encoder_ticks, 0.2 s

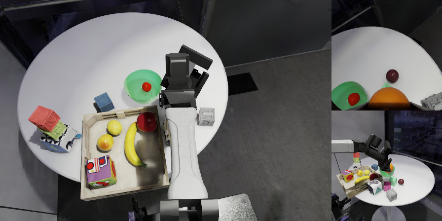R joints -13 118 111 -30 15 26, 546 -150 178, 70 -42 -57, -63 -75 -21, 66. Camera 150 1 766, 47 -12 -88, -25 -97 0
1902,3387,3310,1712,2219,2342,66

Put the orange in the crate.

1939,3290,3209,1721,2286,2394,59
